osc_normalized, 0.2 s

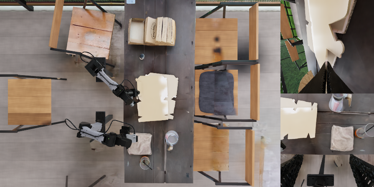R 267 -268 315, 46 1 -89, 1 -100 -1, 94. L 323 38 122, 70 6 -71, -71 -5 -70, 3. Camera 352 33 2029, -1 0 -100, 100 1 -1

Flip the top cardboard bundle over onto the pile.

[0.000, 0.000, 0.000, 0.000, 0.000, 0.000, -1.00, -0.002, 0.055, 0.197, 0.000, 0.086, -0.048, 1.00]
